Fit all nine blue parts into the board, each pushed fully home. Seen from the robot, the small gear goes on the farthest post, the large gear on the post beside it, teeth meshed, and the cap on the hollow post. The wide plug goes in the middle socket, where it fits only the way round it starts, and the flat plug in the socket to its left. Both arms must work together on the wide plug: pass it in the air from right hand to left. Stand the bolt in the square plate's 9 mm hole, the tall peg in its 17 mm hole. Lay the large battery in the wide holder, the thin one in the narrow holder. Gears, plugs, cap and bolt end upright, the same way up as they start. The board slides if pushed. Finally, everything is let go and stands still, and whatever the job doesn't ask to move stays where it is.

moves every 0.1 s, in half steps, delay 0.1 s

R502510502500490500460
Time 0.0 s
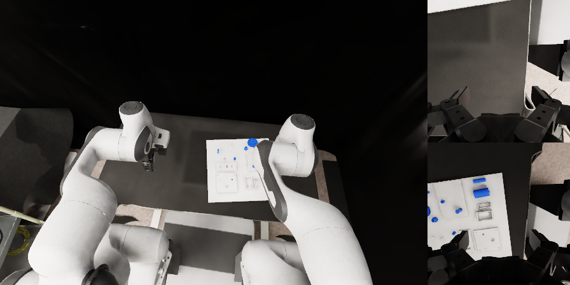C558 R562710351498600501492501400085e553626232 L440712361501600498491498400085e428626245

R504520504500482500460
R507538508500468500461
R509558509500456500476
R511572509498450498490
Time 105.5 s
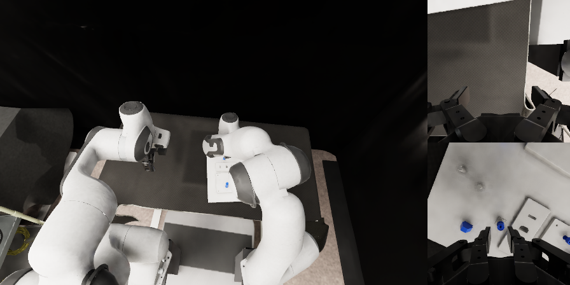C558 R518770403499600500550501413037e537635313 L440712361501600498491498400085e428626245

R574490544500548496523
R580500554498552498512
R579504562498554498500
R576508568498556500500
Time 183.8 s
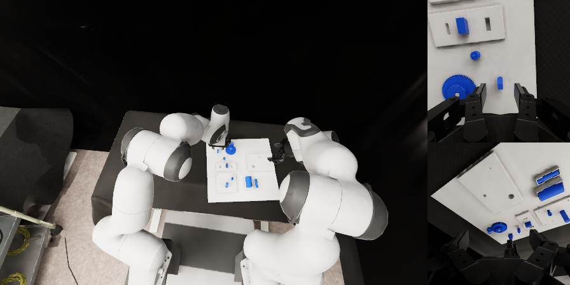C558 R575745391450582529449500414085e565622289 L509776415500600500400500507040e458644333

L500496500
L498492496
L498492496
L498494494
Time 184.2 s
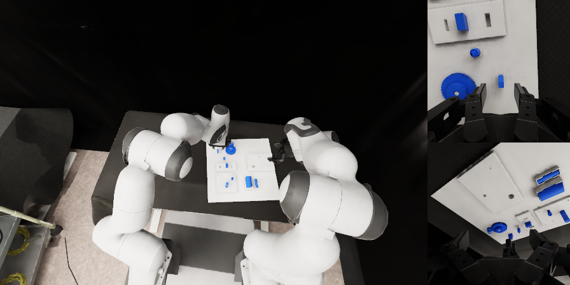C558 R575745391450582529449500414085e565622289 L509776415500600500400500507040e459645334

L498494494
L498494494
L498494494
L498494494
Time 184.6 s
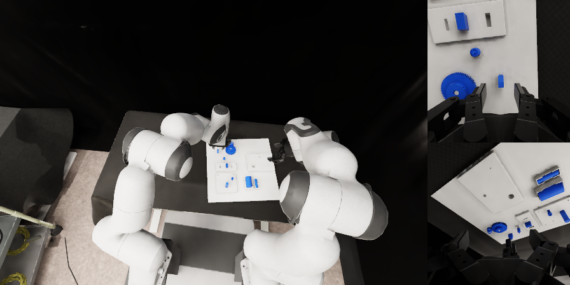C558 R575745391450582529449500414085e565622289 L509776416500600500400500506040e459645334

L498496494
L497496492
L497498492
L497500492
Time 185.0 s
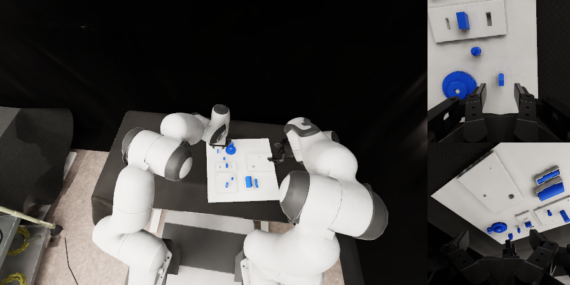C558 R575745391450582529449500414085e565622289 L509775416500600500400500506040e458645334

L497500492
L498500494
hold
hold
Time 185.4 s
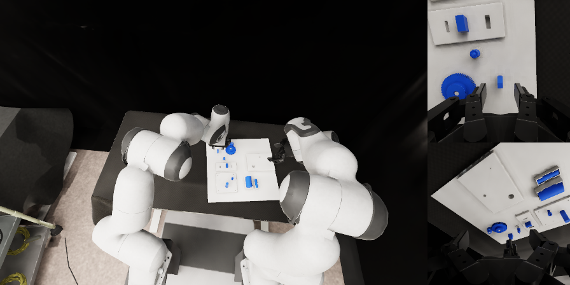C558 R575745391450582529449500414085e565622289 L509775415500600500400500506040e458644333

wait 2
L502510500500498500500
L502518500500496500500
L502522500
L502526502
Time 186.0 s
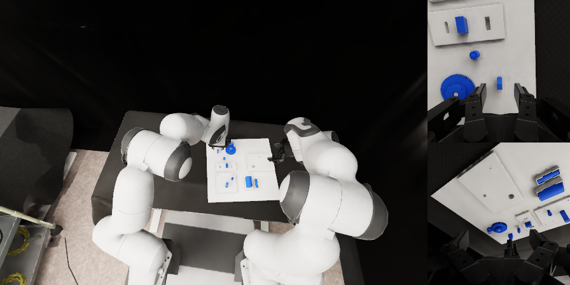C558 R575745391450582529449500414085e565622289 L508775414499600500400499505040e458644333

L504530506
L505530510
L507532511
L507536511
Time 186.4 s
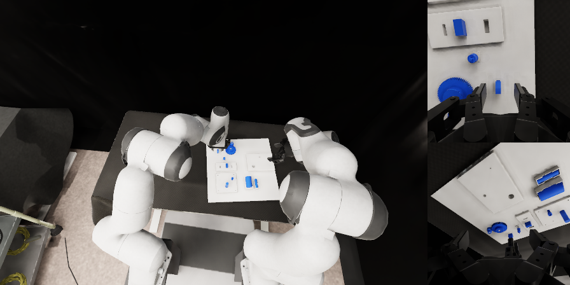C558 R575745391450582529449500414085e565622289 L508777413499600499400499504040e458644333

L507534511
L507528513
L507524513
L507520513
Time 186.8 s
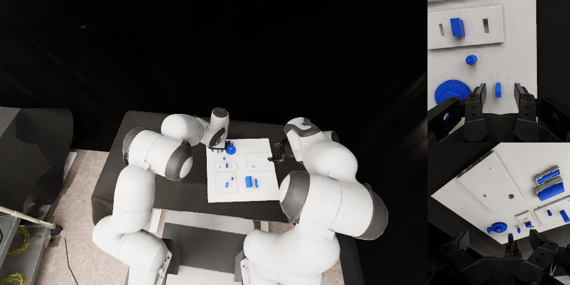C558 R575745391450582529449500414085e565622289 L508779413499600499400499504040e459645334

L507518513
L507518513
L507516513
L505512512
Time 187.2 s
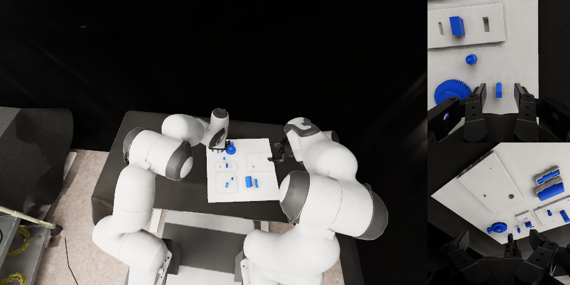C558 R575745391450582529449500414085e565622289 L508780413500600500400500504040e459646335

L505506512
L503500512
L503498508
L502496504
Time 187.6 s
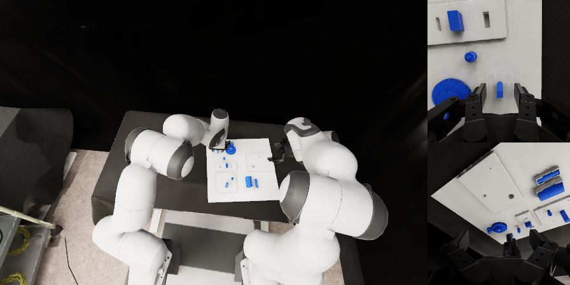C558 R575745391450582529449500414085e565622289 L509781415500600500400500504040e459647336

hold
L500498496
L498500494
L498500496
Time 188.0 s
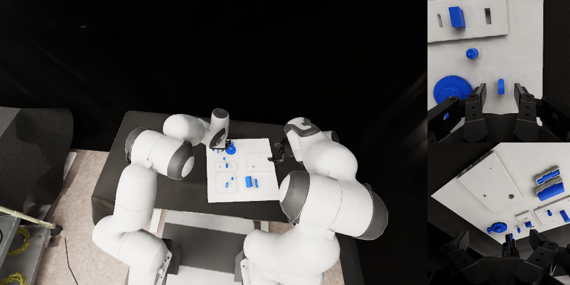C558 R575745391450582529449500414085e565622289 L509781415500600501400500504040e460647336

L498500496
L498500496
L498500496
L498500496
hold
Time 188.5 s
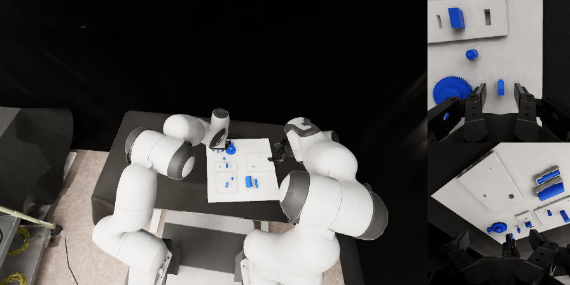C558 R575745391450582529449500414085e565622289 L509781415500600500400500504040e460647336

hold
hold
L500498498500500500460
L500498498500500500460
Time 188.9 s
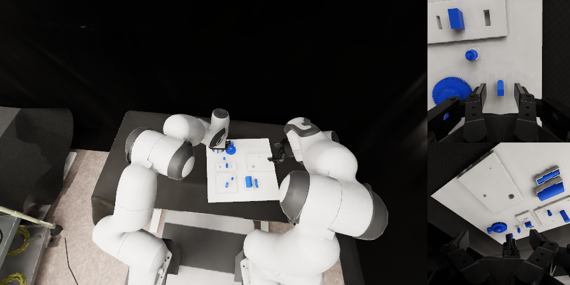C558 R575745391450582529449500414085e565622289 L509781415500600500400500504037e460647336

L500498498500500500463
L500498498500500500478
L500498498500500500491
L500498500500500500492
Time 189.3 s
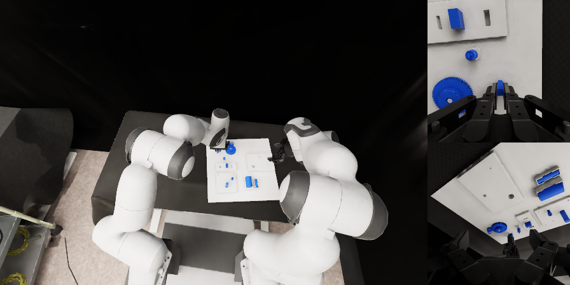C558 R575745391450582529449500414085e565622289 L509781415500600500400500504008e460647336

L500498500500500500492
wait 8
L500494500
L500490500
L500482500
L500476500
L502458470494496506492
L503442438489494515492
L505450411485492519492
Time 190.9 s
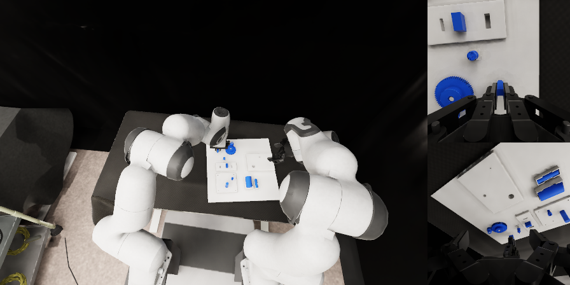C558 R575745391450582529449500414085e565622289 L509778412497600497400497503008e460645333

L506462399488494521492
L502480398489494519492
L495496404489494517492
L487502417491496515492
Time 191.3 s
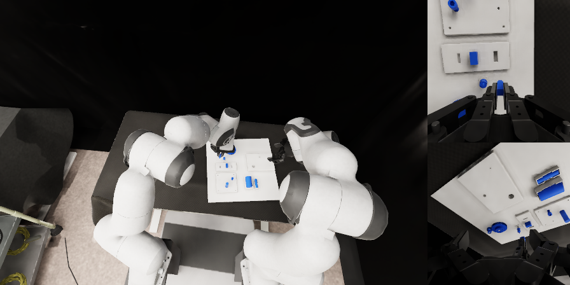C558 R575745391450582529449500414085e565622289 L512772398487599490401486499008e462641328

L485504431491496513492
L486502451495498508492
L489508465
L492512475
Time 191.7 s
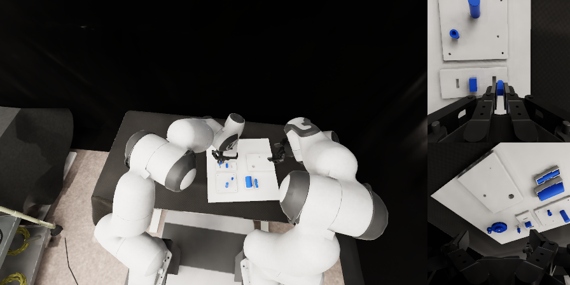C558 R575745391450582529449500414085e565622289 L511773391481597485402481498008e463640326

L492516479
L495518482
L499518490
L504520498
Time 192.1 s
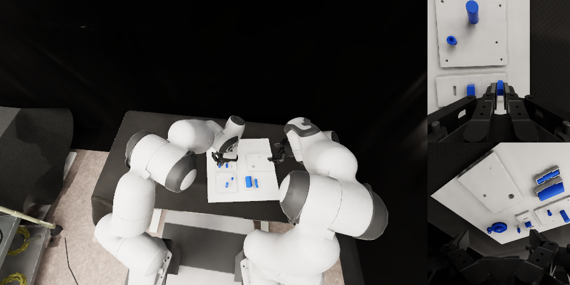C558 R575745391450582529449500414085e565622289 L511775388480597484402480498008e463640326

L508522505
L509524507
L509524507
L509522507
L509520507
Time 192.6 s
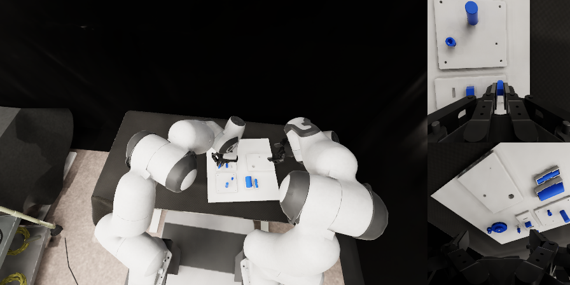C558 R575745391450582529449500414085e565622289 L510776388480597484402479498008e463641326

L509518509
L508516505
L506512504
L504506502
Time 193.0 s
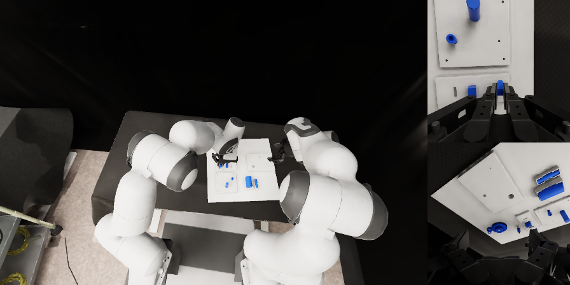C558 R575745391450582529449500414085e565622289 L511778389481597485402481498008e464641327

hold
L500496504
L500496504
L500496502
